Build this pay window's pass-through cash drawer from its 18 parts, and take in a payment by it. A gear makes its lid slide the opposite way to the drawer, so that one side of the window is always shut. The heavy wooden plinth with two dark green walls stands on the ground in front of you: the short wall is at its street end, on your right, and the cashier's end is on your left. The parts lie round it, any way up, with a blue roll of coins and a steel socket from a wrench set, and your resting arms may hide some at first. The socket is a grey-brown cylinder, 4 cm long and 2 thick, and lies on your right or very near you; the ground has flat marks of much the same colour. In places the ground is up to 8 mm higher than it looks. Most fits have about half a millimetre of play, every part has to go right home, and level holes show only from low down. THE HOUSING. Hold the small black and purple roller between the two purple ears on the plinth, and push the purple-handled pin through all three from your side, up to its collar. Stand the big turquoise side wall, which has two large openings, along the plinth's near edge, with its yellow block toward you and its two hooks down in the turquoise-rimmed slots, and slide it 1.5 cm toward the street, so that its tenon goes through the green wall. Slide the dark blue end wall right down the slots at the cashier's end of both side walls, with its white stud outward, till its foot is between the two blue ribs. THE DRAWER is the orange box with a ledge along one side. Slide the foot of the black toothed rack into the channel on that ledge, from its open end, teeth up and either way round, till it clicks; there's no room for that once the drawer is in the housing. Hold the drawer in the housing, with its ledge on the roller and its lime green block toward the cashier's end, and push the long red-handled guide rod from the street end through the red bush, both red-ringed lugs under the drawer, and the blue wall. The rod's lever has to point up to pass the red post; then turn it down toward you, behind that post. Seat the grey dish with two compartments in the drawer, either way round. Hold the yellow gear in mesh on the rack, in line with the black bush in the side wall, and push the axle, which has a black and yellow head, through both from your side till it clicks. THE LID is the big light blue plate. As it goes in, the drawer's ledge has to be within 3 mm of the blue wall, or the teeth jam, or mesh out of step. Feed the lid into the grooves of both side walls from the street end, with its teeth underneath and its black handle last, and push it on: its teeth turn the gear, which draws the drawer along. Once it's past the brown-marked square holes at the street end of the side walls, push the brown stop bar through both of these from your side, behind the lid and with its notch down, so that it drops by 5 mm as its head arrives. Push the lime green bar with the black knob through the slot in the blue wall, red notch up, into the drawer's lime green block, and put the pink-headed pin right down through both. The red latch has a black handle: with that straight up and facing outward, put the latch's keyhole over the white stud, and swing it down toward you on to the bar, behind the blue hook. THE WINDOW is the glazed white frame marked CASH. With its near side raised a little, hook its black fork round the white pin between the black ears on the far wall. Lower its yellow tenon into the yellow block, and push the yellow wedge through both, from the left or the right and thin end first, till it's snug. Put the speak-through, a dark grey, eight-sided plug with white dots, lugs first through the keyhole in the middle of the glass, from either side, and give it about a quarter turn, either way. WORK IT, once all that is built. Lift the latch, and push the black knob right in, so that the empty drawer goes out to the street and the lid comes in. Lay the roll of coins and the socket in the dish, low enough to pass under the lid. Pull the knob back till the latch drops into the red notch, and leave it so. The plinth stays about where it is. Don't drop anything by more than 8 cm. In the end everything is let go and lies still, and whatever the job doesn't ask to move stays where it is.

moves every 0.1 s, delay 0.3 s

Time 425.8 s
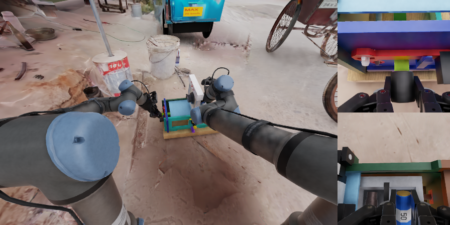C549 R554642402494585553599501510022 L479658385551586506511500401031

R500500500500500500514
R500500500500500500514
R500500500500500500514
R500500500500500500510
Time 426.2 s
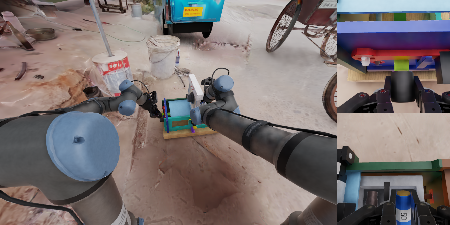C549 R553642402494585553599501510022 L479658385551586506511500401031

hold
hold
hold
R501485491
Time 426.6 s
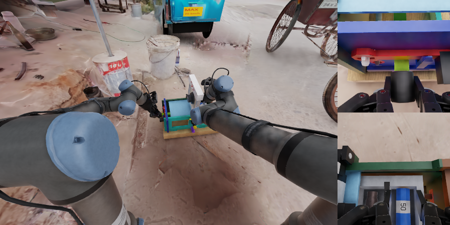C549 R553642402494585553599501510035 L479658385551586506511500401031

R502471482
R515457477500502500500
R527456480500504499500
R546462487499507499500
R554469494499509498500
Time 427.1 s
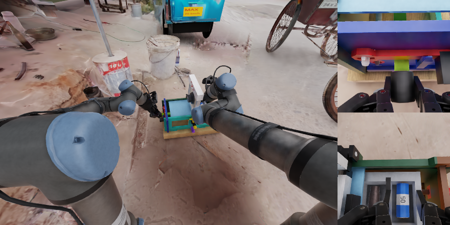C549 R554636398494585552599501510036 L479658385551586506511500401031

R556475497499509499500
R549477496499508499500
R539482495499506499500
R530485495499504499500
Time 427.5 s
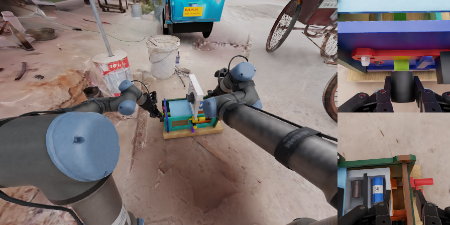C549 R570624394500586551600499501036 L479658385551586506511500401031

R516491497
R507494499
R500498500
R500498500
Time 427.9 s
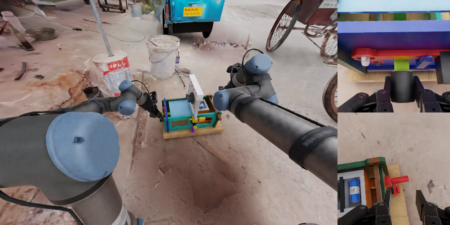C549 R584618392505587550600498494036 L479658385551586506511500401031

hold
hold
hold
hold
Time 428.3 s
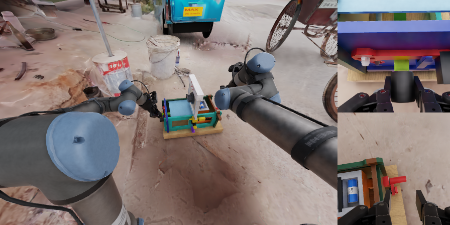C549 R584617392505586550600498494036 L479658385551586506511500401031

L497500500
L495500499
L491500499
L489500499
L487500499
L487500498
L487499498
L488499498
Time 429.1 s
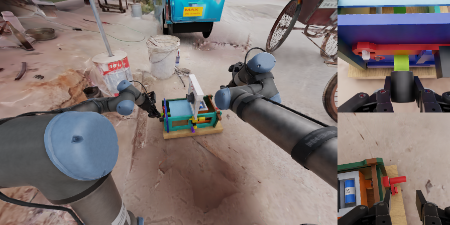C549 R584617392505586550600498494036 L476658385552585505511500401031

L488499499
L488499499
L488499499
L488499499
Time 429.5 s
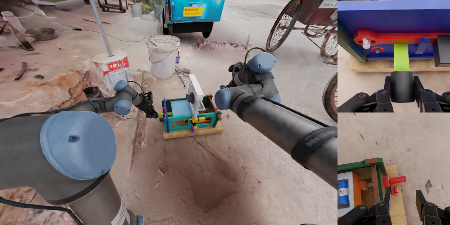C549 R584617392505586550600498494036 L472658384552585505511500401031

L487499499
L487499499
L488499499
L488499499
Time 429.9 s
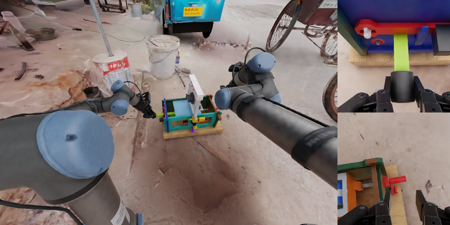C549 R584617392505586550600498494036 L468658384552585505511500401031

L488499499
L488499499
L488499499
L488499498
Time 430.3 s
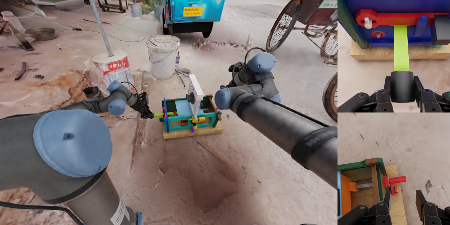C549 R584617392505586550600498494036 L464658384552585505511500401031

L487499498
L488498499
L488498499
L488498499
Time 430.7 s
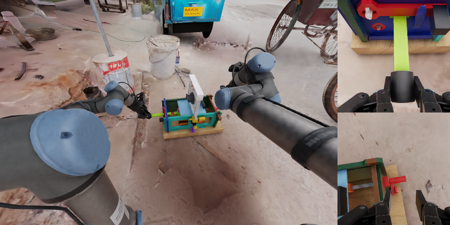C549 R584617392505586550600498494036 L460658383552585505511500401031

L488498499
L488499499
L488499499
L488499499
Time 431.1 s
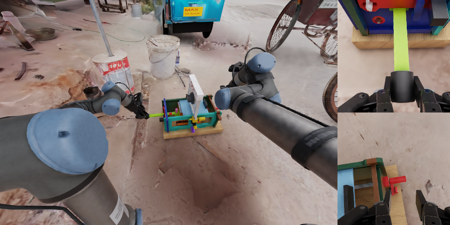C549 R584617392505586550600498494036 L456657383552585505511499401031

L488498499
L488498499
L488498499
L488499499
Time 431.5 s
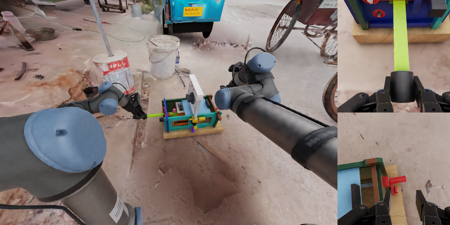C549 R584617392505586550600498494036 L452657382552585505511499401031

L489499499
L490499499
L494498500
L497498500
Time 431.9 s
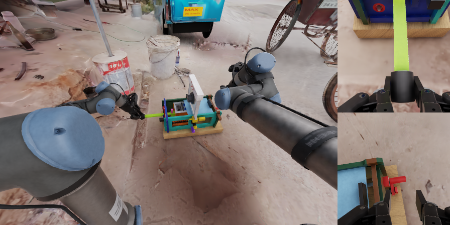C549 R584617392505586550600498494036 L449657382552585505511499401031

L499498500
L499499500
L499499500
hold
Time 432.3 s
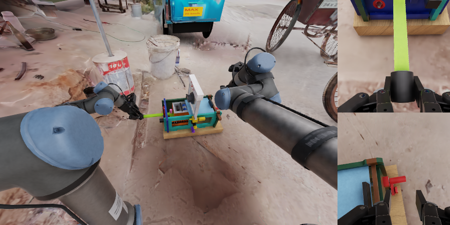C549 R584617392505586550600498494036 L447657382552585505511499401031

hold
hold
hold
hold
hold
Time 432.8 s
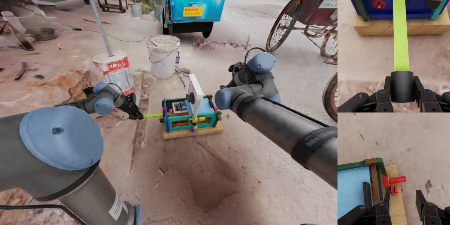C549 R584617392505586550600498494036 L447657382552585505511500401031

L499500500500500500514
L499500500500500500513
L500500500500500500513
L501500500500500500508
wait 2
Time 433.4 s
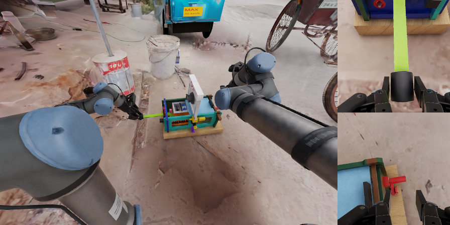C549 R584617392505586550600498494036 L446657382552585506511500401040

L491483499
L480467498
L476449499
L481444499
L490450500
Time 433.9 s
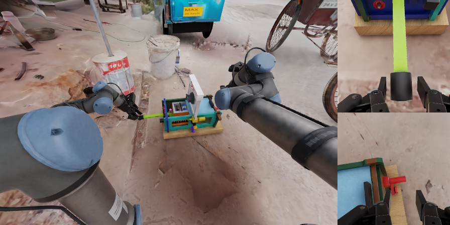C549 R584617392505586550600498494036 L445654381552585505511500401044

L495460500
L499480500
L499491500
hold
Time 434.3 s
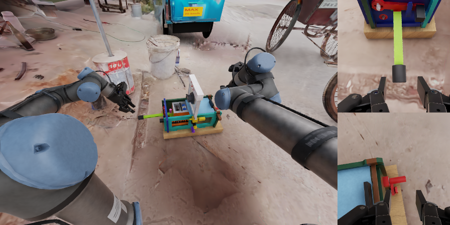C549 R584617392505586550600498494036 L439635381552585505511500401044

hold
hold
hold
hold
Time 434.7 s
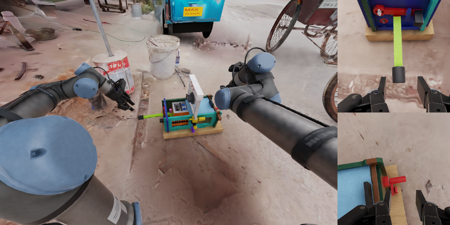C549 R584617392505586550600498494036 L439632381552585506511500401044

hold
hold
hold
hold
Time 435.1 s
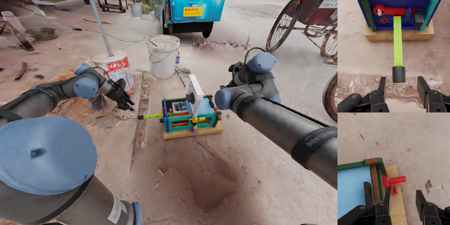C549 R584617392505586550600498494036 L439632381552585506511500401044

hold
hold
hold
hold
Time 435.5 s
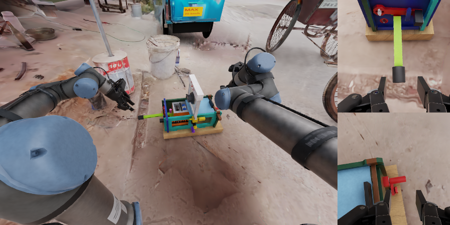C549 R584617392505586550600498494036 L439632381552585506511500401044

hold
hold
hold
hold
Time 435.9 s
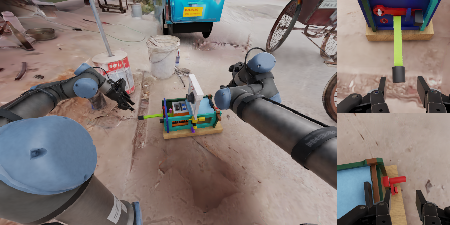C549 R584617392505586550600498494036 L439632381552585506511500401044

done
